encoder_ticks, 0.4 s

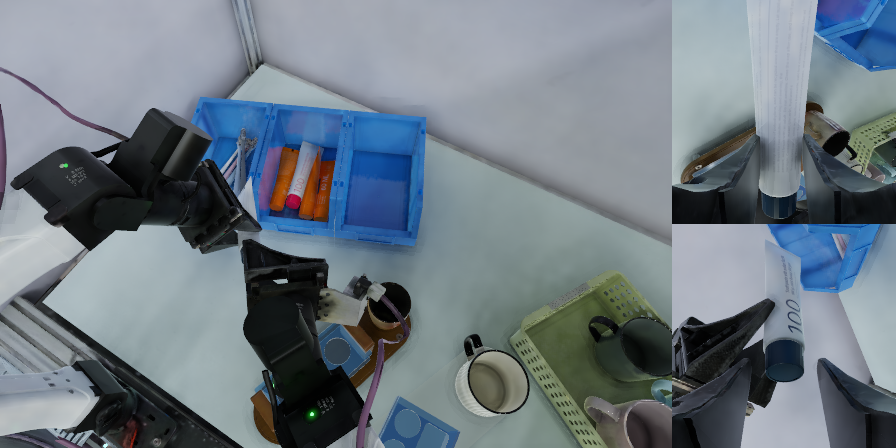R joints 63 106 75 9 17 108, 277 188 223, 67 65 -37, -38 -12 -92, 47. L joints -9 77 73 -57 -2 -69, 310 234 214, 50 -5 -87, 75 -48 46, 27. Camera 149 -28 770, 38 24 -89, 52 -86 -2
2762,3259,2900,2146,2239,3271,47,1951,2926,2880,1401,2023,1267,27

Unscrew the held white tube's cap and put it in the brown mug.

2763,3258,2906,2137,2250,3274,47,1951,2926,2880,1400,2023,1267,0
